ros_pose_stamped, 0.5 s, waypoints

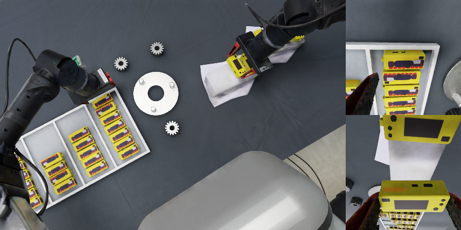R 352 -287 129, 7 40 -91, -100 6 -5, 60. L 506 64 77, -6 -14 -99, -1 -99 14, 86. Camera 217 8 919, 15 -10 -98, -55 -84 0
right_pose: {position: {x: 0.3525, y: -0.2875, z: 0.1293}, orientation: {x: -0.674, y: 0.709, z: 0.123, w: 0.167}}
right_gripper: {position: 0.0600}
left_pose: {position: {x: 0.5056, y: 0.0644, z: 0.0767}, orientation: {x: 0.997, y: -0.007, z: -0.032, w: 0.070}}
left_gripper: {position: 0.0856}

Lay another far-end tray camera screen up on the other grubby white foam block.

right_pose: {position: {x: 0.3509, y: -0.2940, z: 0.1233}, orientation: {x: -0.673, y: 0.717, z: 0.113, w: 0.144}}
right_gripper: {position: 0.0469}
left_pose: {position: {x: 0.5071, y: 0.0689, z: 0.0666}, orientation: {x: 0.999, y: -0.016, z: -0.023, w: 0.046}}
left_gripper: {position: 0.0868}
